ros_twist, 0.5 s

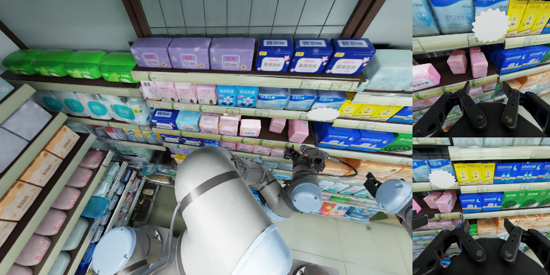R 382 -520 147, 90 -8 -42, -9 -100 0, 87. L 481 -284 100, 84 -23 -49, -26 -97 0, 80. Camera 73 -4 764, 52 19 -83, 20 -98 -10

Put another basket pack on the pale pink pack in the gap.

right_twist: {linear: {x: 0.000, y: 0.000, z: 0.000}, angular: {x: 0.00, y: 0.00, z: 0.00}}
right_gripper: {position: 0.087}
left_twist: {linear: {x: -0.005, y: -0.029, z: -0.120}, angular: {x: 0.18, y: 0.20, z: -0.11}}
left_gripper: {position: 0.080}
